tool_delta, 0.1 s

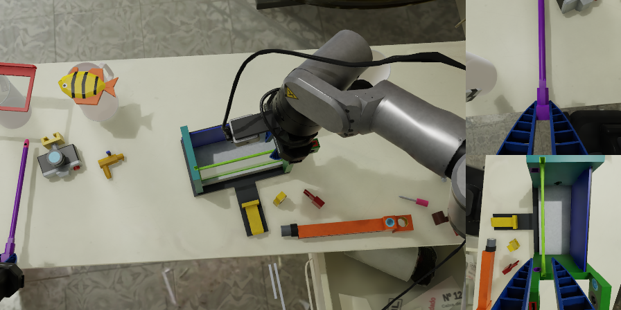R 74 978 302, -21 98 -6, -25 1 97, 27. L -428 1073 106, 2 89 45, 100 0 -3, 16. Camera 1125, 0 96 28, 100 0 0

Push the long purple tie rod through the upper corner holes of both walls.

R500500500500500500501 L501499500501500500484
